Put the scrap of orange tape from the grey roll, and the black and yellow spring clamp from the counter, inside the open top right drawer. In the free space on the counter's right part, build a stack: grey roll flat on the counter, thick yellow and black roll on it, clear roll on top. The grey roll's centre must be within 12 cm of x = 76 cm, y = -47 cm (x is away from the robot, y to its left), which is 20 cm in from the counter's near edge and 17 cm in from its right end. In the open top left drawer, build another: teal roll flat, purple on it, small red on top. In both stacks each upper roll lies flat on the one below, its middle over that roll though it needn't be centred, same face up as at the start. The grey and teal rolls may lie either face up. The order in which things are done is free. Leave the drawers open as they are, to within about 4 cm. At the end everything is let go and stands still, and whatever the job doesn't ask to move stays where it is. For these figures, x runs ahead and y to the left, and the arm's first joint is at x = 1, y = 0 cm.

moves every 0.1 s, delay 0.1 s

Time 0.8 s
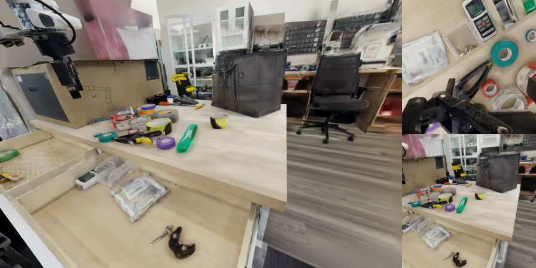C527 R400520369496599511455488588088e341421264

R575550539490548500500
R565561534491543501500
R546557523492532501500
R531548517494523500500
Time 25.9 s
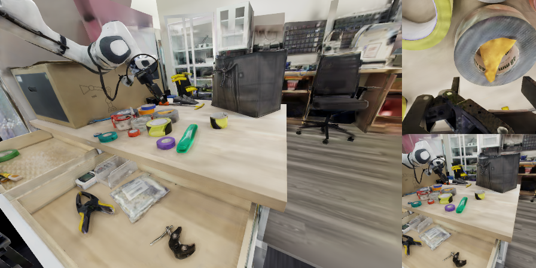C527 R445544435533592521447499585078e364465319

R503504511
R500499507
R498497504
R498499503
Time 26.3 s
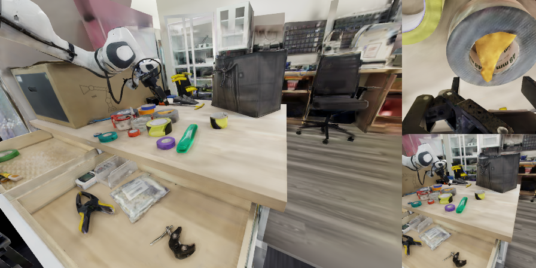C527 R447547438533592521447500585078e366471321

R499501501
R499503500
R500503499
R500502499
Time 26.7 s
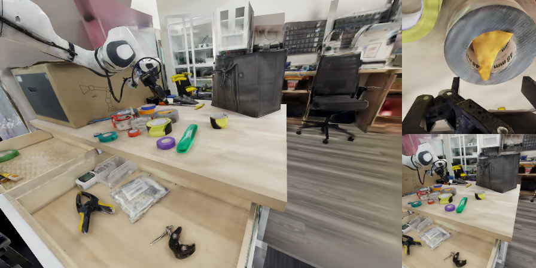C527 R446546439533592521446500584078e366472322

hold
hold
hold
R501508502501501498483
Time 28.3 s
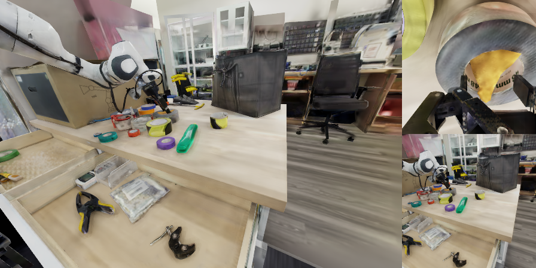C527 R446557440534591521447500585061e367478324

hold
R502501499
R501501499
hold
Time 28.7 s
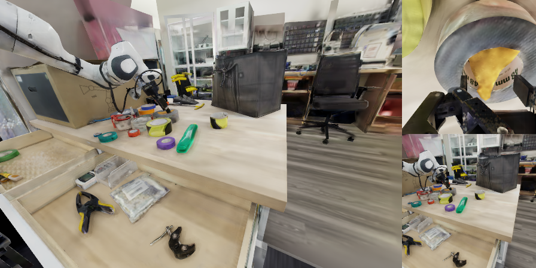C527 R447557441535591522447500585061e366478324

hold
hold
hold
R500500499500500500460
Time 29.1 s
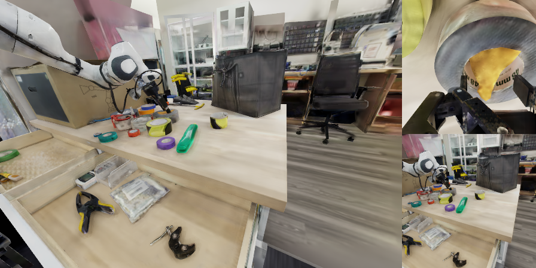C527 R447557441536591522447500585061e366478324

R500500499500500500460
R500500499500500500460
R500500499500500500460
R499500499500500500463
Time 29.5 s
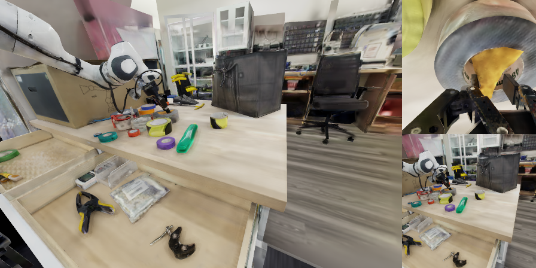C527 R447557441536591522447500585037e366478324

R499500499500500500463
R499500499500500500463
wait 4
R499494498
R499488498
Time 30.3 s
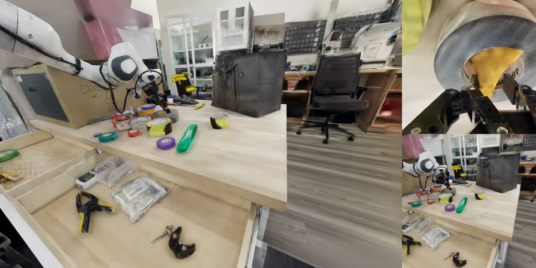C527 R447557441536590522447500585037e366478324

R499477498
R499467499
R499471498
R498479496
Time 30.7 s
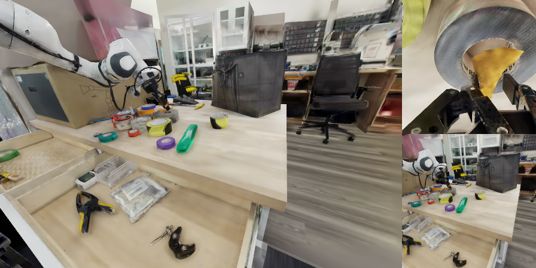C527 R447554442537590523447500585037e366477323

R498489496
R498496496
R498499496
R498498496
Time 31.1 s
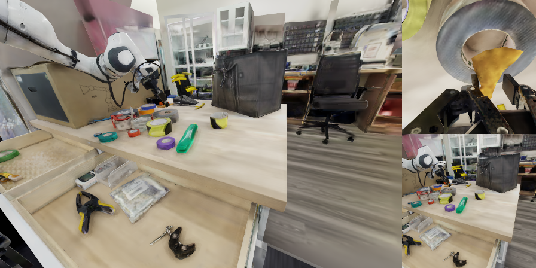C527 R447549441537590523448499585037e366474323

R498497497
R499496498
R499497499
R500498500
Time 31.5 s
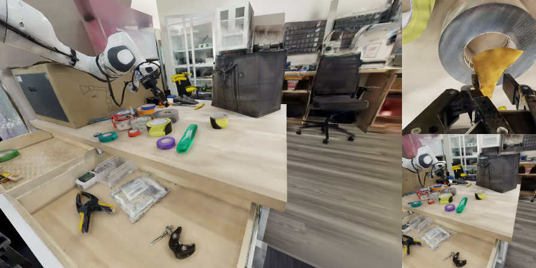C527 R447549441536591522448500585037e366474323

hold
hold
hold
hold
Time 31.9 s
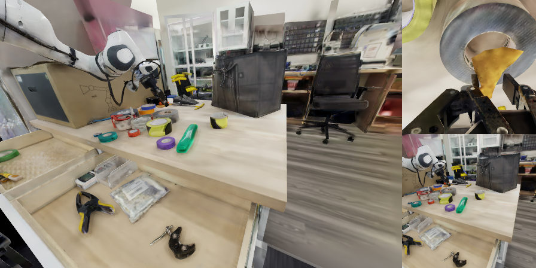C527 R447548440536591522447501585037e365473322

R500488498
R500475495
R499464477500500501490
R498458459
R496469431498501503490
R493482410498500504490
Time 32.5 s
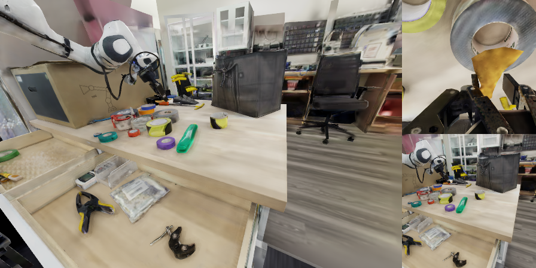C527 R448539436536591521447501585037e364465319

R490502397498500504490
R485521387498499505490
R480541379496499507490
R478553376495499507490
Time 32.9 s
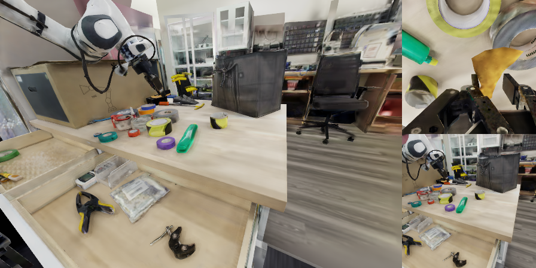C527 R451532413536591521448500585037e361446306

R478551380496499507490
R482537390499499505490
R486524398501499504490
R488518402502499503490
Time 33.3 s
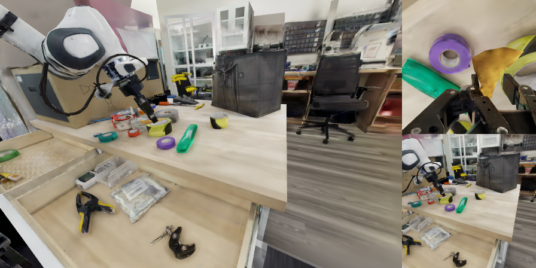C527 R448548381530594515448503585037e359435294

R491517404502499503490
R492518406502499503490
R495522409502500503490
R497526411502500502490
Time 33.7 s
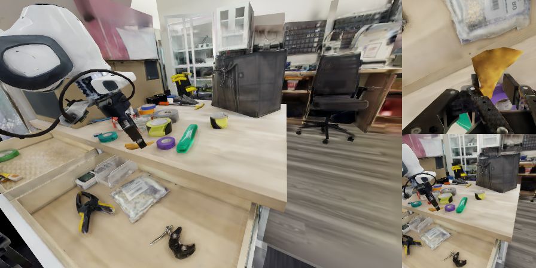C527 R445558347524596512446503584037e358428280

R499534416502500501490
R501541420502500501490
R503553431501500500490
R506564439
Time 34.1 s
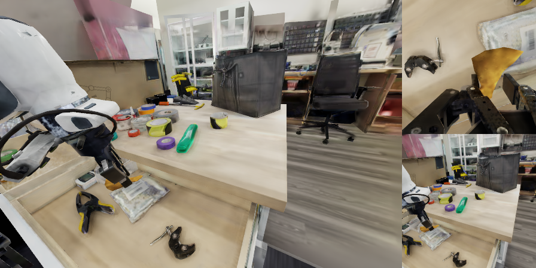C527 R442570319519597512446500584037e361427274

R510575457500501499490
R512583471
R514573488
R517560500
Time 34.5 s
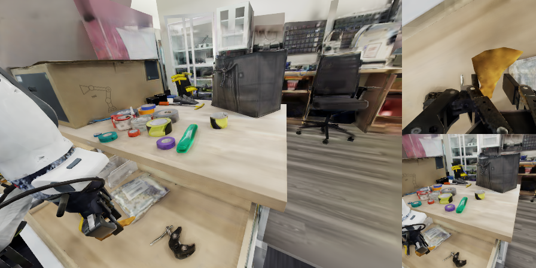C527 R440589303517598511445500583037e374434274

R519543508502502498490
R520530510502502497490
R520517509502503497490
R519509508502503497490
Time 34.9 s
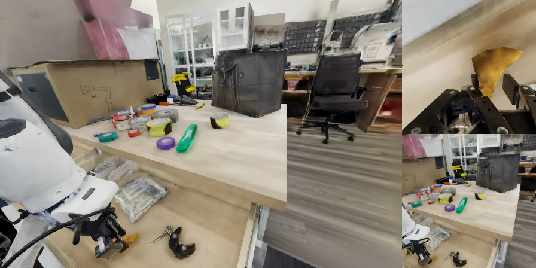C527 R439601302516598510444500583037e386443274

R519504506502503497490
R518502505502503497490
R516502504502503497490
R515502504502503497490
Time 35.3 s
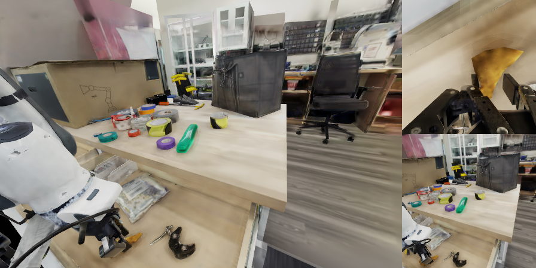C527 R441603303517598511444500583037e388445275

R513503503501502498490
R509503502
R505503501
R502501500
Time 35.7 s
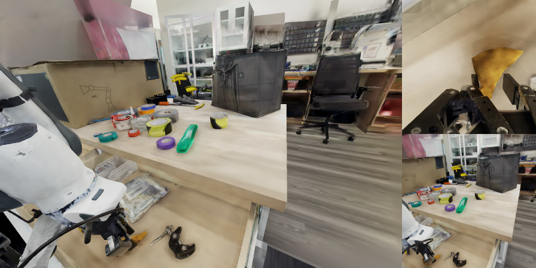C527 R444603304519598512446500584037e389446275

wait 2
R499498499
R499498499
R499498499
R499498499
R499498499
R499498499
R499498499
R499498499
R499498499
R499498499
R499498499
R499498499
hold
R498499499
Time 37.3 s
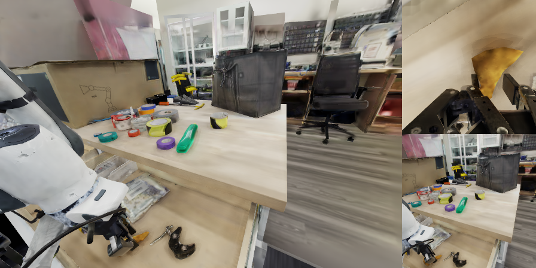C527 R445604304519597512446501584037e390446275

R498500499
hold
hold
hold
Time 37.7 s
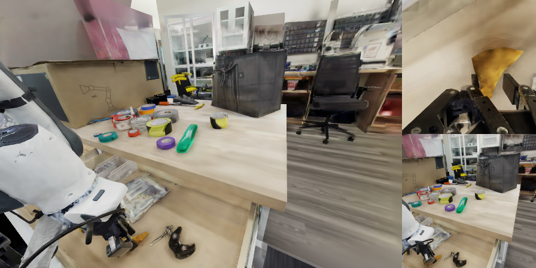C527 R444604304519598511446501584037e390446275

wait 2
R500500501500500500527
R500500501500500500527
R500499501500500500527
R500499501500500500519
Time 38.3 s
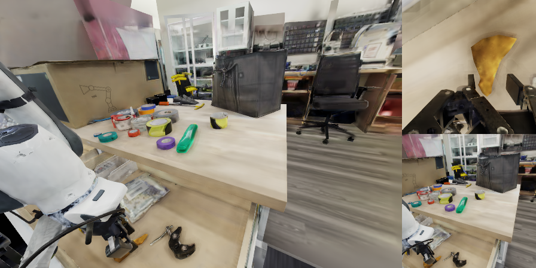C527 R444604304519598511446501584050e390446275

R500487501501500500509
R500474501
R499450508
R499428515501500500500
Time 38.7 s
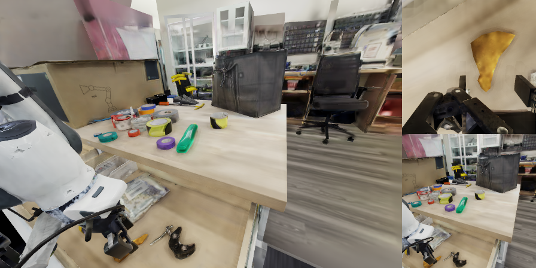C527 R445602304519597512446501584064e388445275

R498416535501499499500
R495411552
R493421568502498499500
R493434574502498499500
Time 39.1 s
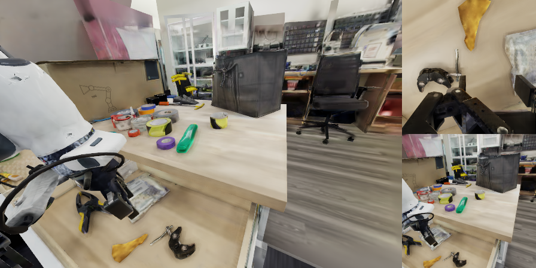C527 R447578315520597513443501582064e368432278

R498450578501499498500
R506461581500499498500
R512470585500498498500
R516476589500498497500
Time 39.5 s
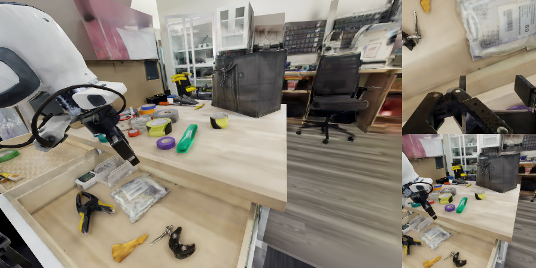C527 R443561336521596517441499580064e357427276

R519481592499498497500
R521485595499498497500
R522488598498498497500
R523490600498498496500
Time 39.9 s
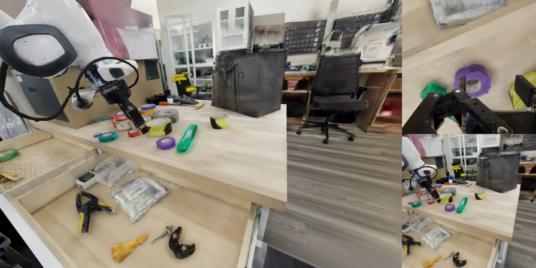C527 R443550362521595521437497578064e356428283

R523490602498498496500
R522491603499498496500
R522494605499498497500
R523497606499498497500
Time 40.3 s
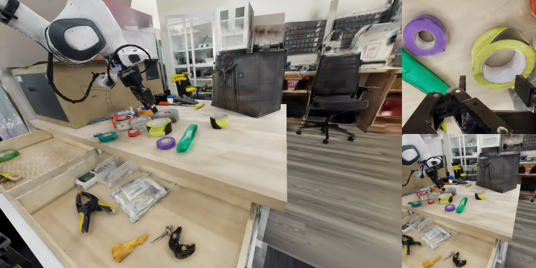C527 R445541390523595523434498575064e358435295

R523510599499499497500
R523523591499500497500
R521538567498501497500
R520548547498501497500
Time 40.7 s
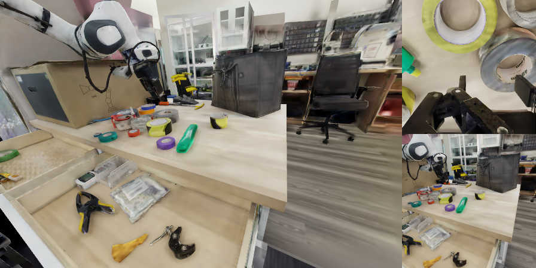C527 R446537420523594524432498573064e362450309

R518541528499501497500
R516529516
R514517510
R513510506
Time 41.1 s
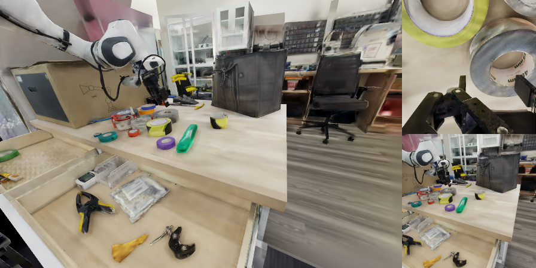C527 R448546428524594523431500572064e366462316

R512509504
R510510503
R506509503
R502506503
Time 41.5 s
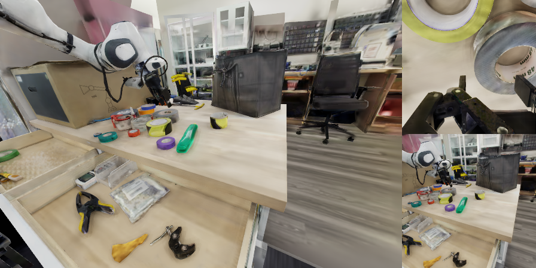C527 R451547428526594523432501573064e367464317

R499502503
R498498502
R498497500
R499498498
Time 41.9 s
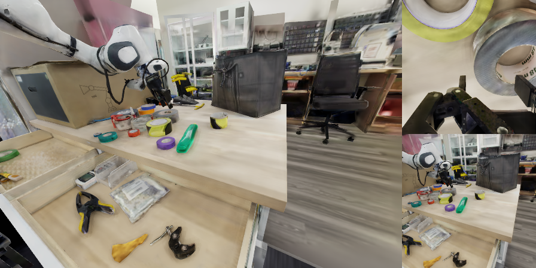C527 R451549429526594523432501574064e368466318

R499499497
R499499497
R498499497
R498499497
R498499498
R498499498
R498499498
R498499498
R498499498
R498499498
R498500498
R499500498
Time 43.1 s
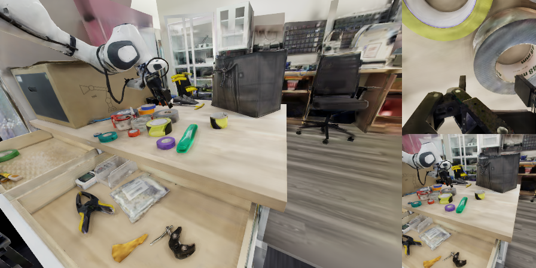C527 R451548429526594523432500574064e368466318

R499501499
hold
hold
hold
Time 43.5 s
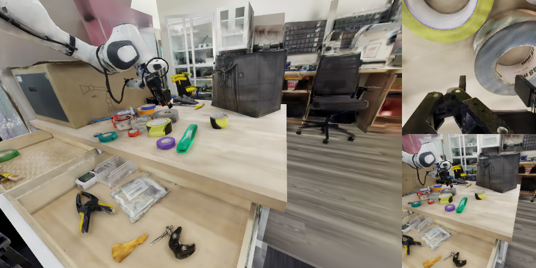C527 R451549429525594523432500574064e368466318

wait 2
R501510502
R503520503
R504529505
R507535508
R510536510
R511534512
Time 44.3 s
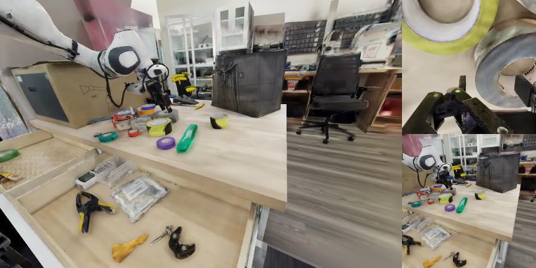C527 R450555428524595521432501574064e368467318

R512529513
R513525515
R512517514
R512511513503501500500
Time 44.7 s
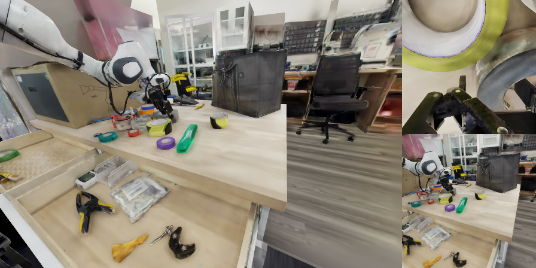C527 R450562428525595520432502573064e369471320

R511507512503501500500
R510505511503501500500
R509504510
R508505510
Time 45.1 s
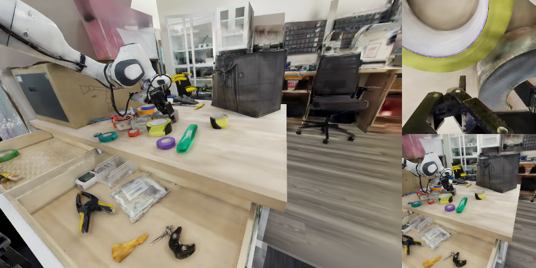C527 R452564429525595521432502573064e370474320

R507504510
R505500510
R503494510
R501491508
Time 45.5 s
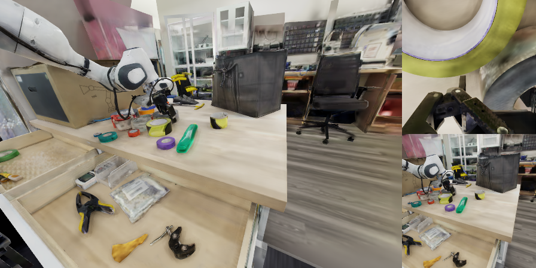C527 R453567429525595521432502574064e371477321

R499492504
R498495500
R498499498
R498500497
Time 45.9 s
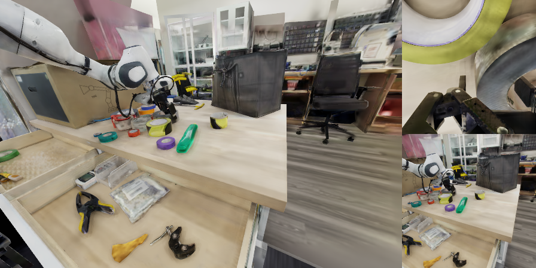C527 R454565432525594523432500574064e371478321

R498500497
R499500497
R499500497
R499500497
R499500497
R499500498
R499500498
R499499498
R499499498
R499498499
R499498499
R499498500
